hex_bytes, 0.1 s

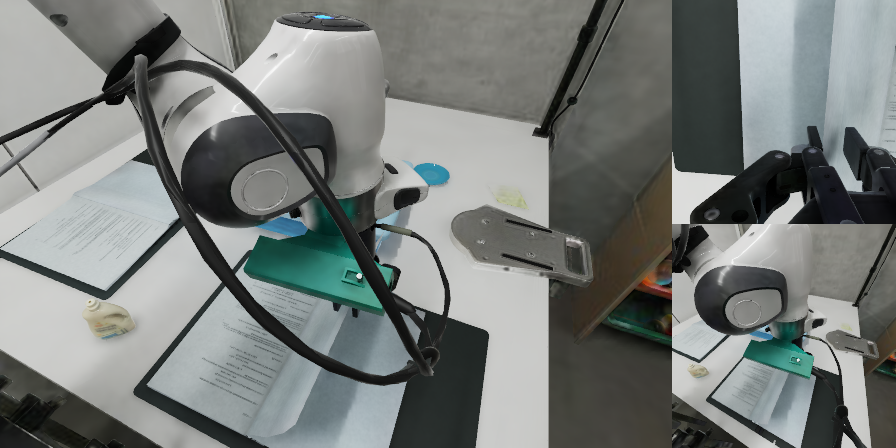R 15 407 272, 6 100 -2, -92 7 38, 24. Camera 559, 0 69 73, 100 0 0

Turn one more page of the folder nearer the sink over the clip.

8037E476A80980080340A
